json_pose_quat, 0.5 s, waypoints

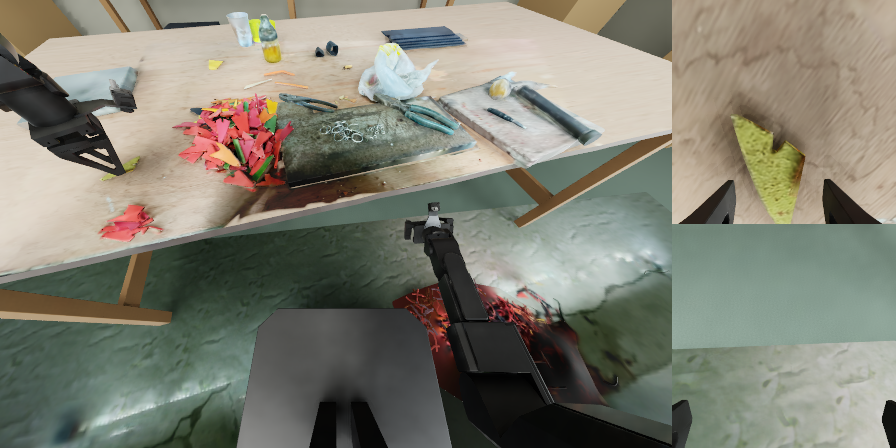R 562 -283 -289, 83 -10 -54, -1 -99 17, 99. L 507 459 22, -4 1 -100, -72 -69 2, 44. Base. Camera 219 23 280, 50 0 -86, 0 -100 0
{"right": {"position": [0.562, -0.283, -0.289], "rotation": [0.076, 0.878, 0.035, 0.472], "gripper": 0.099}, "left": {"position": [0.507, 0.459, 0.022], "rotation": [0.000, 0.920, -0.393, -0.019], "gripper": 0.044}, "base": [0.000, 0.000, 0.000]}

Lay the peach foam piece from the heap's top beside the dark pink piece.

{"right": {"rotation": [0.076, 0.877, 0.035, 0.473]}, "left": {"position": [0.512, 0.458, 0.058], "rotation": [-0.003, 0.915, -0.404, -0.002]}}
